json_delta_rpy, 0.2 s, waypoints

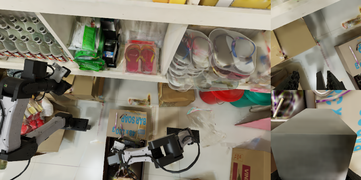R -97 -24 282, 24 -1 -97, 96 -11 24, 46. L 181 327 599, 41 -19 -89, -42 -91 0, 35. Camera -47 -48 1233, 35 2 -94, 10 -100 1

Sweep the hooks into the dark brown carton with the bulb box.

{"right": {"position": {"x": 116.5, "y": 41.5, "z": 0.0}, "rotation": {"roll": -3.7, "pitch": -0.9, "yaw": -0.6}, "grip": 0.01}, "left": {"position": {"x": 0.6, "y": 0.4, "z": 0.5}, "rotation": {"roll": -0.3, "pitch": -0.7, "yaw": 0.2}, "grip": 0.38}}
